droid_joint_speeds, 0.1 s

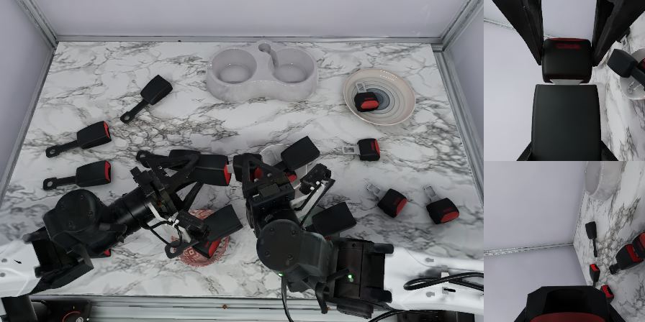R joints 78 92 56 14 52 107, 222 -12 231, 90 39 -22, -20 -9 -98, 53. L joints -55 74 24 48 -4 74, 229 81 219, 62 -78 -4, -22 -12 -97, 49. Camera 1 -6 720, 44 2 -90, 1 -100 -1

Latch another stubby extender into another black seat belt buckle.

[-0.04, -0.02, -0.02, -0.03, -0.03, 0.00, 0.22, 0.05, -0.02, -0.03, -0.03, 0.02, 0.01, 0.95]
